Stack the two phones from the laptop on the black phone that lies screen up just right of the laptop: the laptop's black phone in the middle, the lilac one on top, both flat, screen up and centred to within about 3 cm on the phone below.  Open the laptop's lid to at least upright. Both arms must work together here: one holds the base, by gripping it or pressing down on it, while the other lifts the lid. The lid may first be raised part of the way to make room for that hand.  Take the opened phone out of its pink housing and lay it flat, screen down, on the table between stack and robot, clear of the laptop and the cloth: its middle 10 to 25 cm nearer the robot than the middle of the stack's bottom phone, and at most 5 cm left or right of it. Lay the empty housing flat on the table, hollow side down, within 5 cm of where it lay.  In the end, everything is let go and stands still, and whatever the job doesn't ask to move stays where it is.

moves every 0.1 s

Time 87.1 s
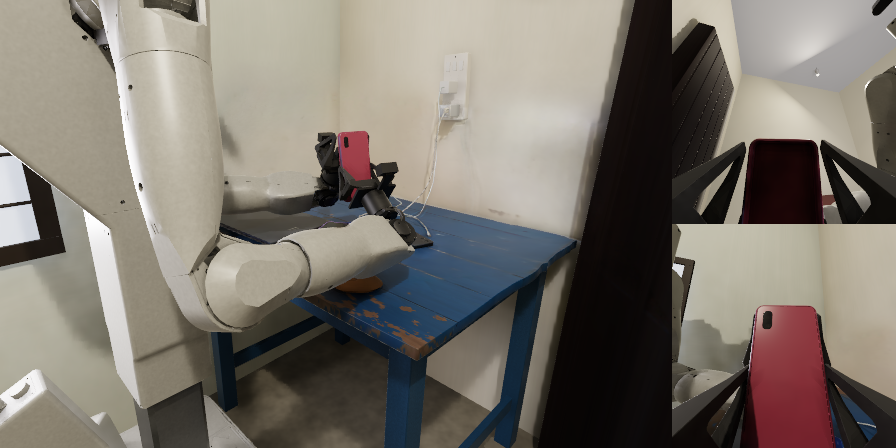C518 R510542493461441571587500549081e459562375 L508524496531423445412499453088e388565494

hold
hold
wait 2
R503499493 L496499507
R507497486 L492498515
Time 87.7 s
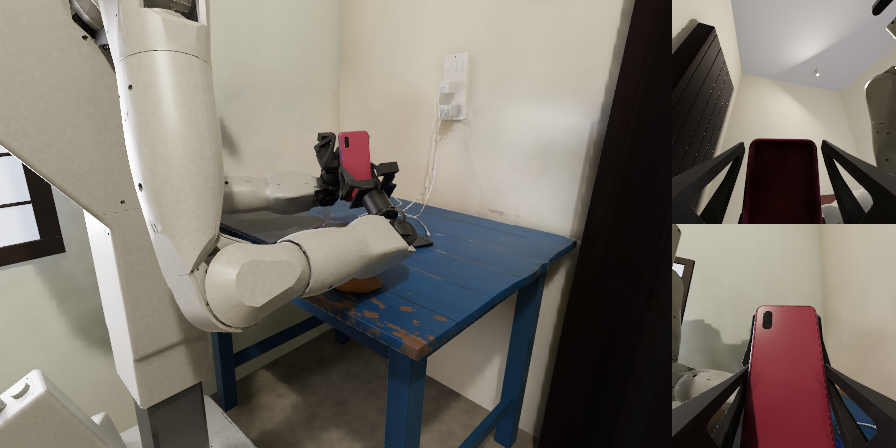C518 R511542493461441571588500548081e460562375 L508524496531423444412499453089e388565494

R513503480496499497490 L485498519497500503500
R516509478492498495490 L481499519494500506500e472504508
R516520487485496490490 L473501516489500512500e456507498
R509516495489497492490 L476507508491501512500
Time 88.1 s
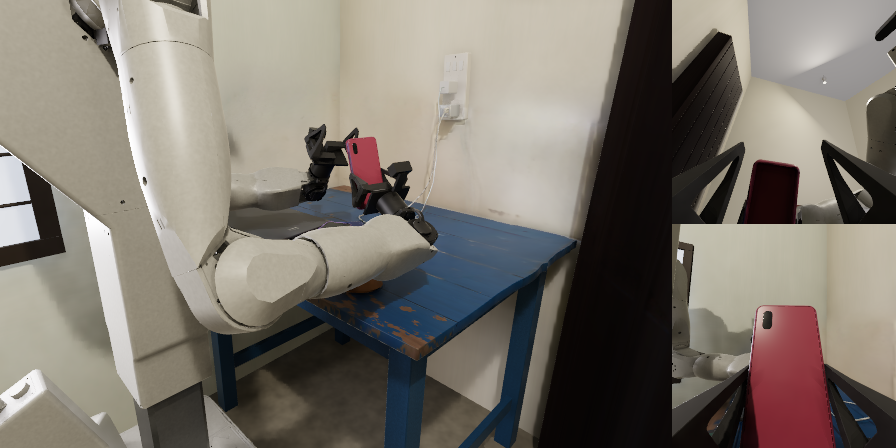C518 R517546486454454576586497550081e466559368 L501521505538421452413487453089e378566496

R510519500488497490490 L471508507488501513500
R505511502492498494490 L478504507490501511500
R507519505487496491490 L472500509489501511500
R508512502491498494490 L476503508490500510500
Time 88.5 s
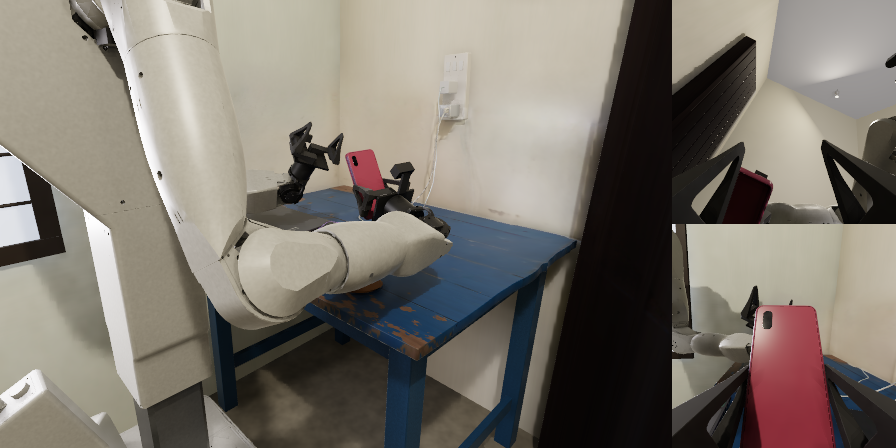C518 R518552487447468579584495554081e473556366 L493522508549422462416468457089e365568492

R512518505487497490490 L471503511487500512500
R508510504492498494490 L477505507489501512500
R510518508488497490490 L471504507488501513500
R509512505492499494490 L476504507490501511500e466496480
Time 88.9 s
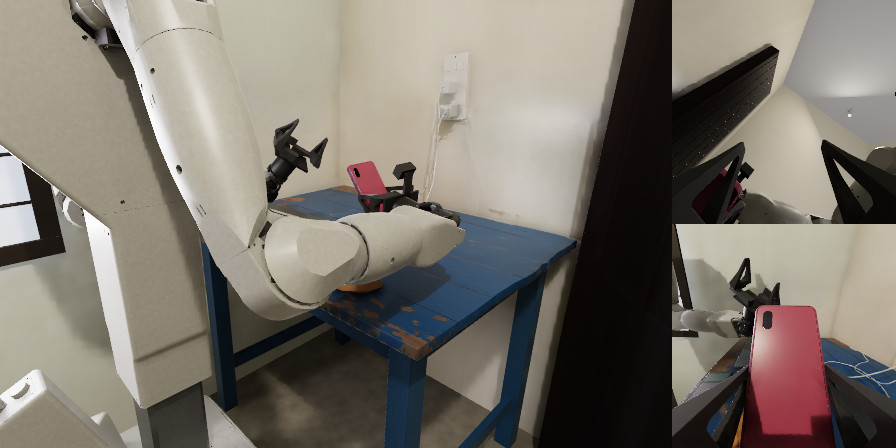C518 R522560490441489580581494559081e481553366 L483522514564427477424445464089e348567486

R511519508487497490490 L471501511488500511500e463494477
R509511506492498494490 L477503506489501511500
R512517508487497490490 L472504505487500512500
R510509505492499494490 L477506505490500511500
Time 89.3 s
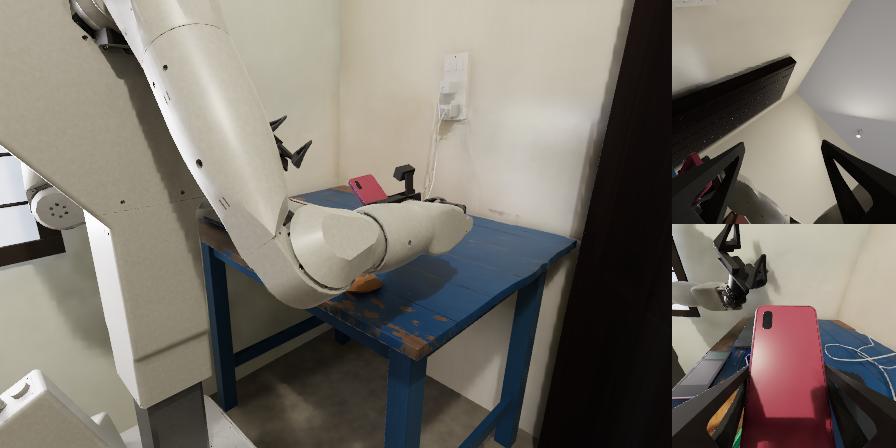C518 R524567493438508578578494563081e488550368 L473522519575435489434429474089e335564478

R511518507487498490490 L472506509488499512500
R509511505492499494490 L477506505490500511500
R511519508488497490490 L473507505489498512500
R510510506492498494490 L479509504491497510500
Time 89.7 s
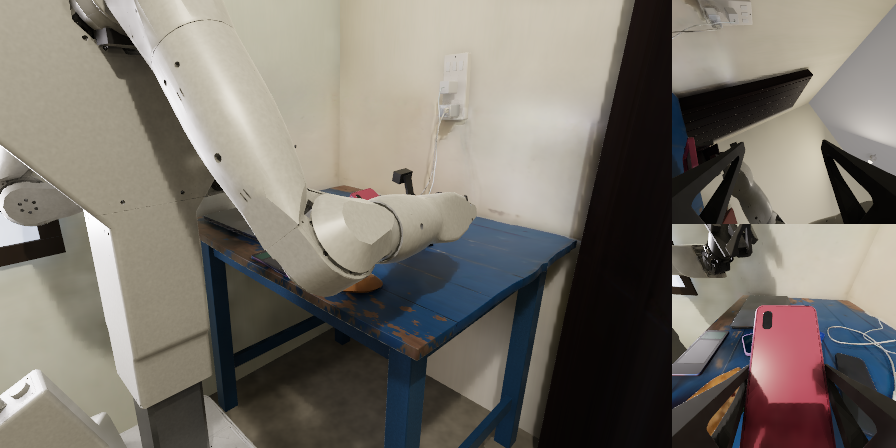C518 R527574495437526573575494566081e494547371 L464525523585447500448416484089e323559472

R512517509487497490490 L474511505489496512500e472484470
R509509506492499494490 L479511504491497511500
R512516509488498490490 L474514506490494511500
R509511506492499494490 L481515502492494509500
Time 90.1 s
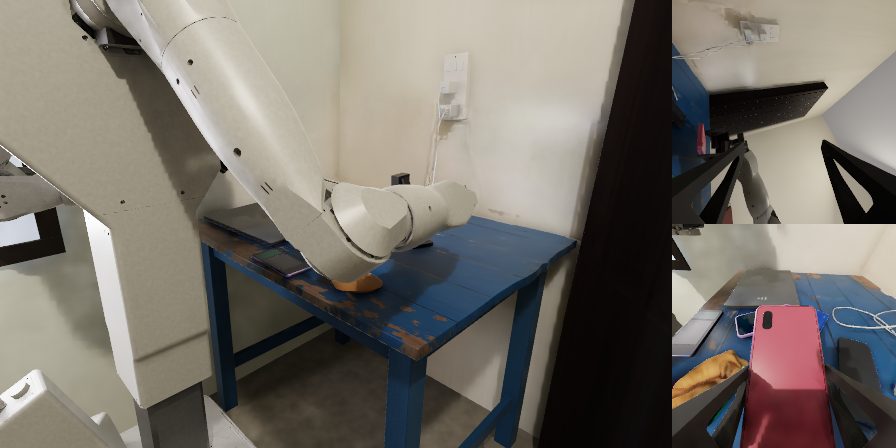C518 R530581498439544566572496569081e500545375 L456530526592462511463408492089e313553463

R511517509488497490490 L473520504489491513500
R514522511485497488490 L466531509487486519500
R516528514482496485490 L458539511486481522500
R512522512490498491490 L458549506486479523500e484465440
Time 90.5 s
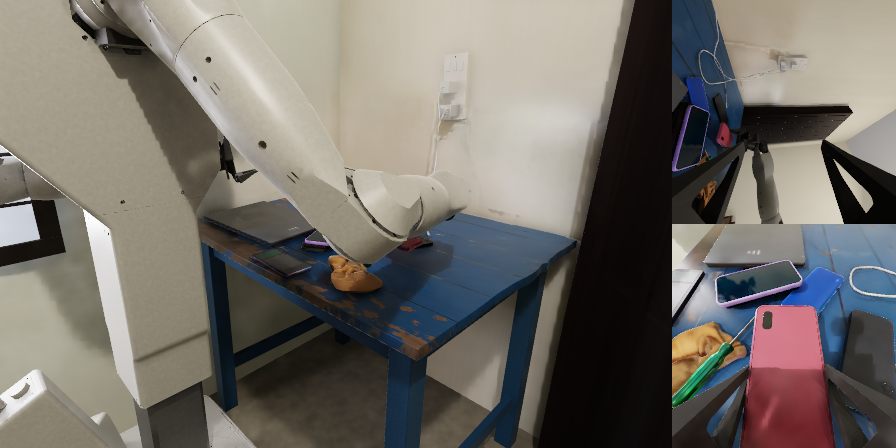C518 R535592501446567551568499573081e505542382 L444542530594488533487401502089e306544449

R507522509496499496490 L458553505486477523500e495468440
R501521503 L459552506488477523500
R498520500 L461549506489478522500
R497512501 L467546505491481518500
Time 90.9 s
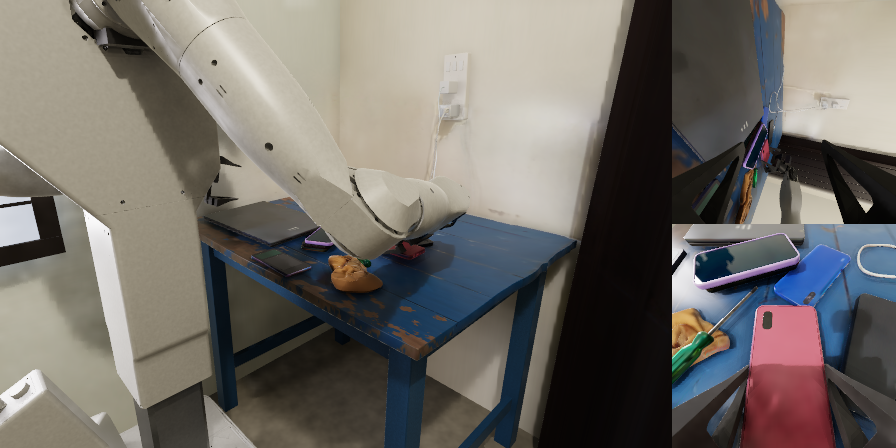C518 R536598502447569549568500574081e506543387 L430561533579522557515403518089e305535431

R497508501 L472544504492484515500
R498507500 L481544501495490510500
R498508500 L489546498497494506500e499502504
R498506500500500501514 L495539498499498502500e493504512
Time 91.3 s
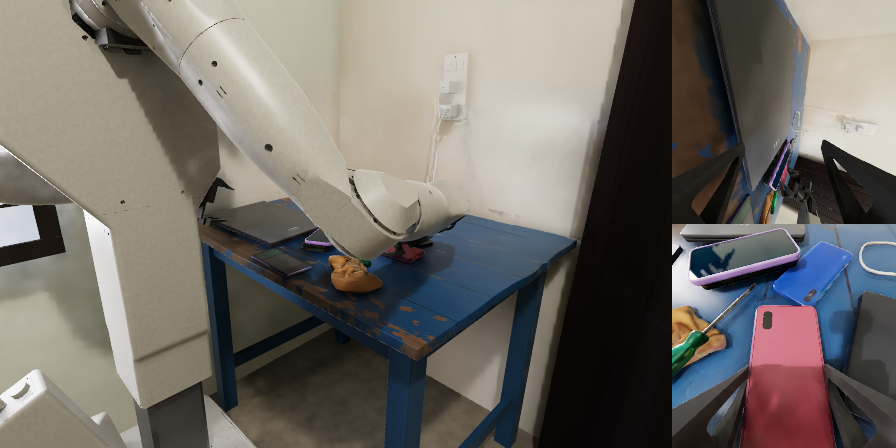C518 R536600503447568550568499574081e505543388 L421580534563538568525408529089e310534425

R498504501500500501510 L498530498
R498503501500501500508 L499514501
R497503500 L500504500
R496504499
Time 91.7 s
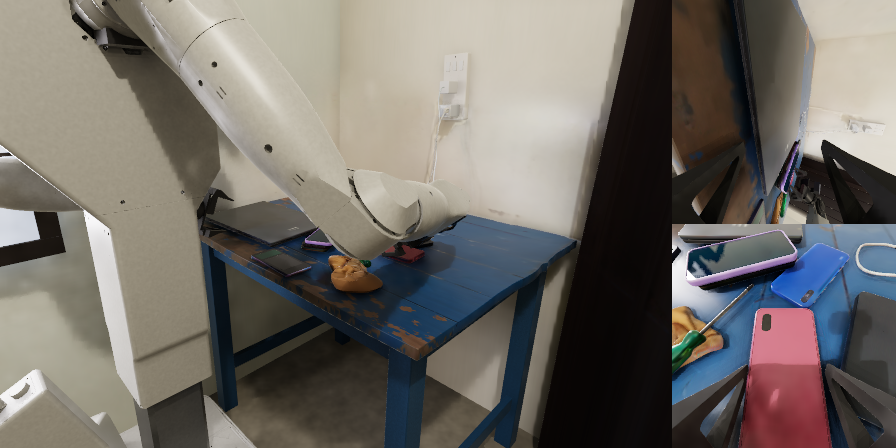C518 R537600503447568551568499573088e505544388 L421586534563538567526408528089e308535427

R497504498
R497504498
R497504499
R497504499
R497503499
R497502499
R498502499
R498502499
R498502500
R498502500
R498501500
hold
R499501500
R499501500
hold
R499501500
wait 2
R499494500 L504504503
R498487500 L507508507
R493475497501502500500 L510510510
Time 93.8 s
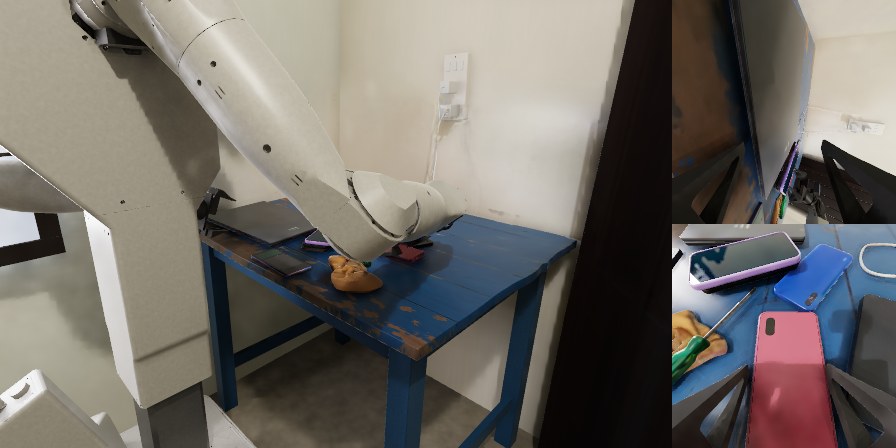C518 R535600503447568550568500573088e505544387 L422587535563538567526407528089e309536428

R491464495502504500500 L511511511500501500500e503514518
R485464491504507501493 L510507511e501512518
R491474492503507500493 L505503507
R481481489503507501500 L505502506
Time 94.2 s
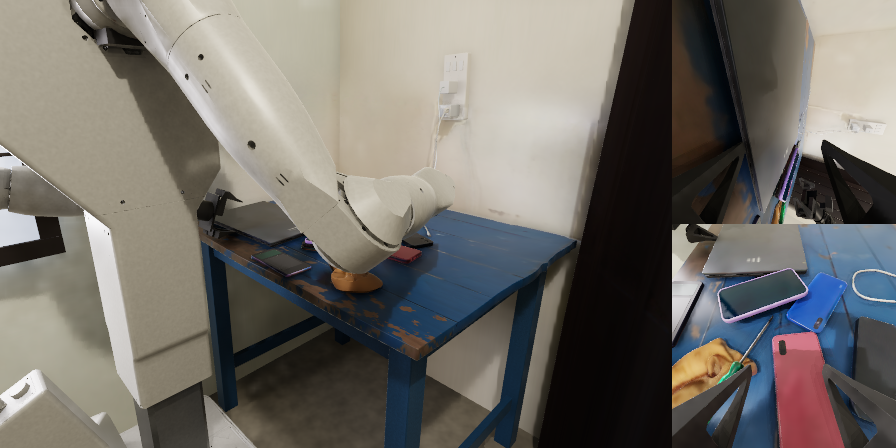C518 R526589501450566556574499567081e501544375 L426589539565537567525407526089e311541434

R485484492503506500500 L503503503
R476481491504507501493 L504503505
R486483494503507500493 L503501504
R480481492503507501500 L505501505
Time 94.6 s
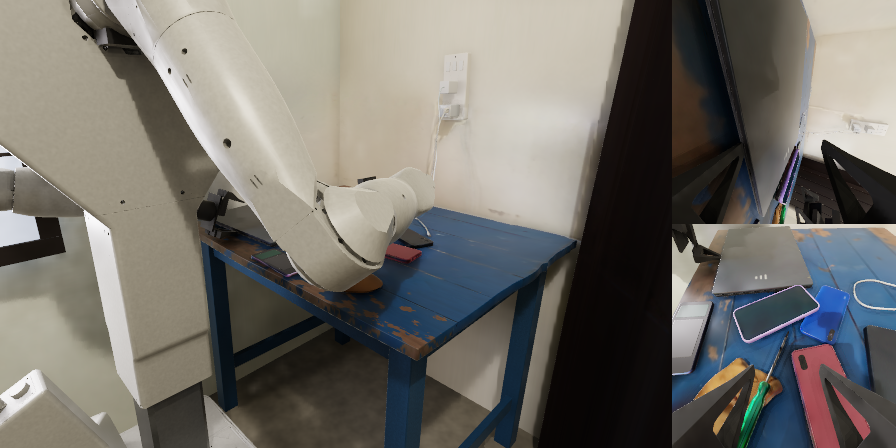C518 R515585498454563563580498560074e495545366 L427589540565537567526407527089e311542435

R486484494502507500500 L504502504e499504508
R476484495504507501490 L504497505e499504509
R484488497503506501490 L503497503
R475488496503507502495 L503494503
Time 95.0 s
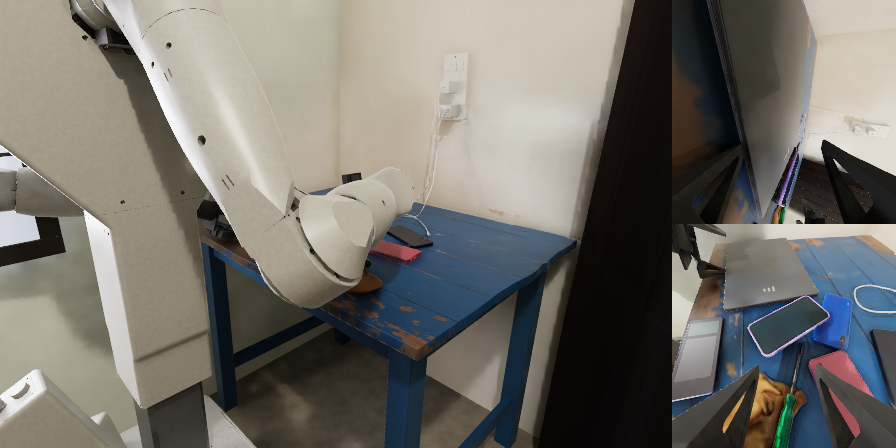C518 R505582496459561568585498552064e487545358 L428589540564538567526408528089e311543436

R484488499503507500500 L503495503
R469490501505508501487 L503491504
R462494504505510502487 L503487504
R469495502504507502494 L503488503
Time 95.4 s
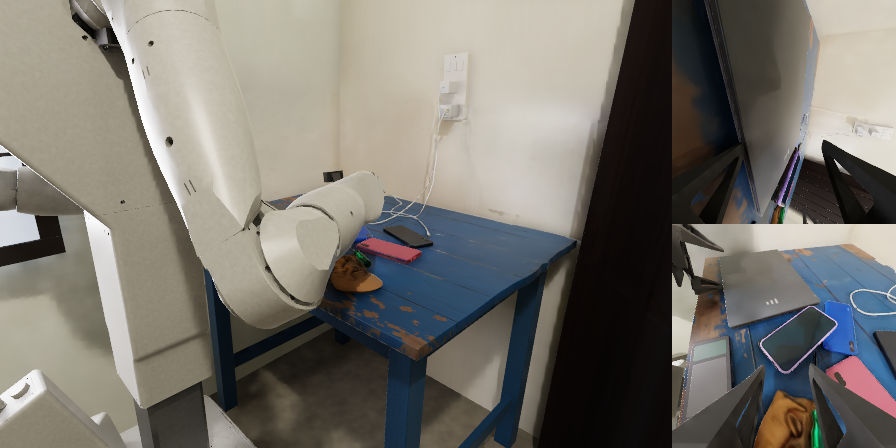C518 R492580497466556576591498542051e476548352 L428589541563541566528409530090e312543436

R464497503504507503488 L503484503
R463497506505511501487 L503479503
R454496507505513502480 L503476503
R442500507505512504487 L503476504502500498500
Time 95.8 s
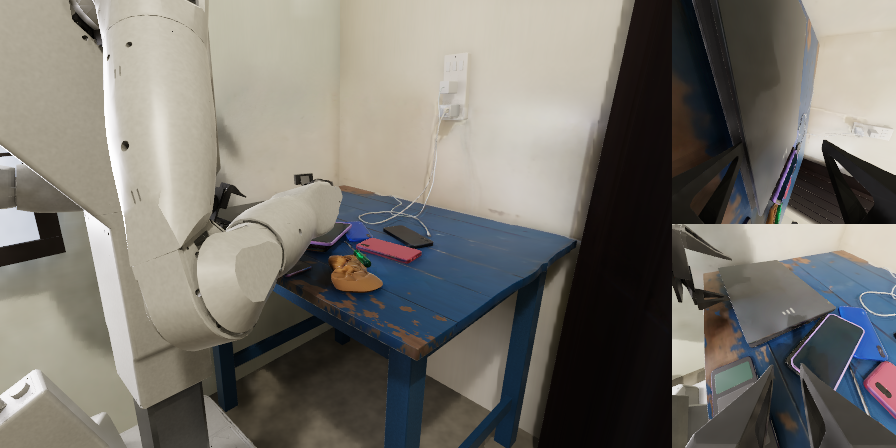C518 R474581498477551583596498528027e457552349 L428585541563542566528409531090e311543436

R446501506505512504482 L499482499503500498500
R454499506506512503488 L495487495504500497500e488491499
R472506505504509501488 L492492492503500497500e486489498
R486513504503505501495 L491495492
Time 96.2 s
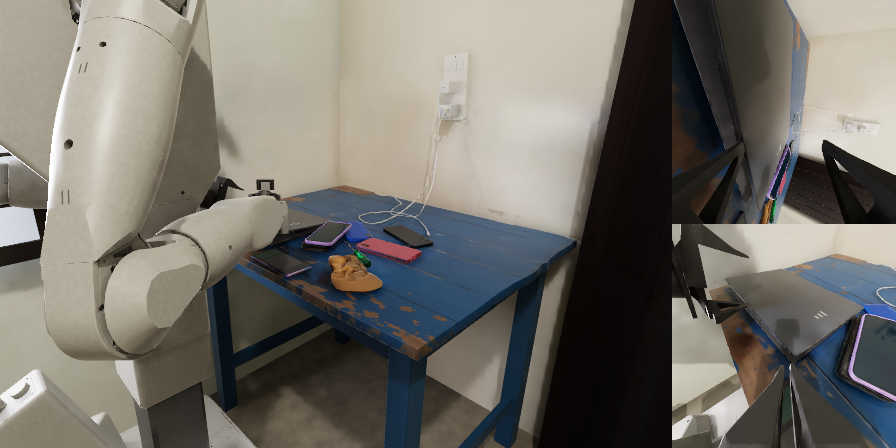C518 R453584500485546587599503515005e436553347 L427580540565536567525407527090e308540436

R502514503502503499493 L493506493504500497500
R513514501501502498500 L494514494506500494500
R511506502 L494520494505500495500
R511499502 L495520494505500496500
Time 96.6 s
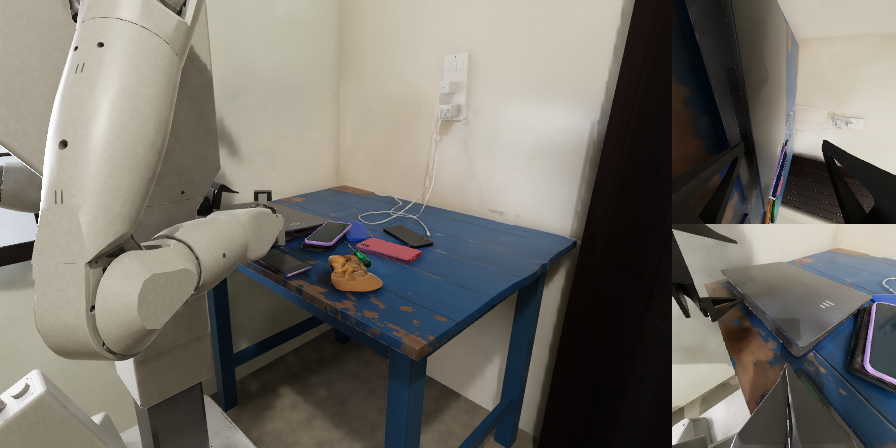C518 R453591499487547587599503514000e434553347 L424582538567524570517403518090e306539435

R512496502 L497512496503500498500
R511495503 L499508497
R511495503 L500502499
R511495502
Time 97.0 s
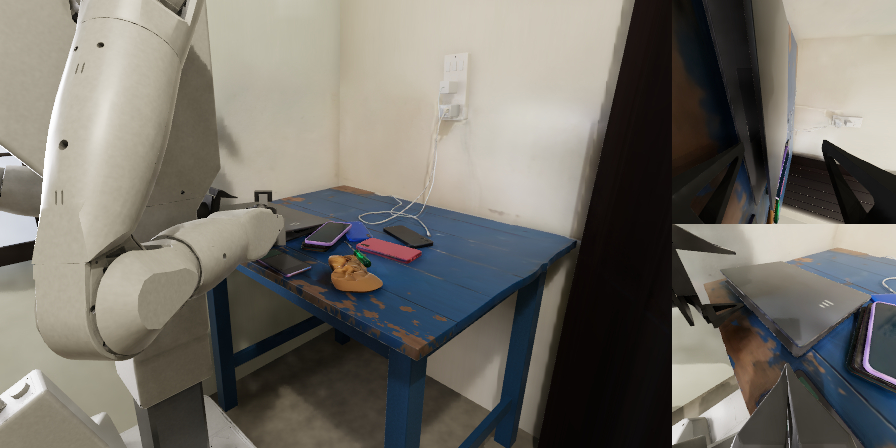C518 R453591500487547588599503514000e434553347 L424585538567523570516403517090e307538434

R509496502
R506497502
R502499501
hold
